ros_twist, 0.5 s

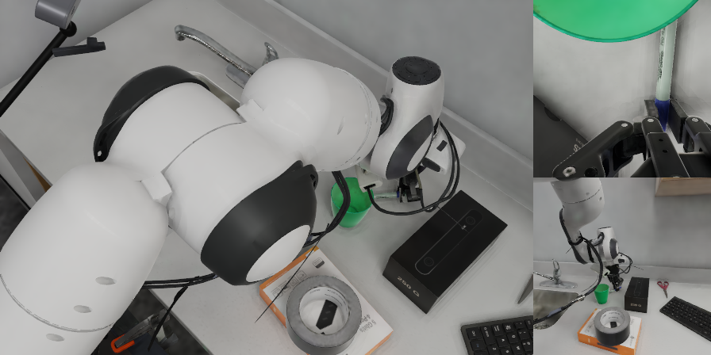R 716 -86 14, 12 -10 -99, 67 74 0, 13. Camera 119 -275 897, 41 38 -83, 68 -73 0

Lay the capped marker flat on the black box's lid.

twist: {linear: {x: 0.029, y: -0.008, z: 0.144}, angular: {x: 0.00, y: 0.00, z: 0.00}}
gripper: {position: 0.000}
